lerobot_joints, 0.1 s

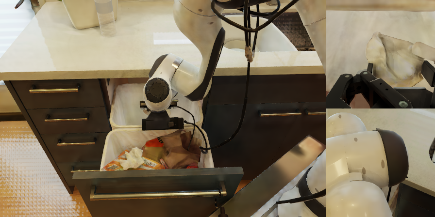R joints 8 45 -2 -114 -113 155 148, 605 28 -214, 51 -35 -79, 55 84 -2, 76. Camera 5 423 479, 59 -41 -70, -57 -82 0
{"j1.pos": 7.5, "j2.pos": 44.8, "j3.pos": -1.6, "j4.pos": -113.9, "j5.pos": -112.6, "j6.pos": 155.0, "j7.pos": 147.8, "grip.pos": 86}

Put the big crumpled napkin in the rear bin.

{"j1.pos": 7.1, "j2.pos": 45.5, "j3.pos": -1.2, "j4.pos": -113.3, "j5.pos": -114.8, "j6.pos": 155.3, "j7.pos": 149.9, "grip.pos": 100}
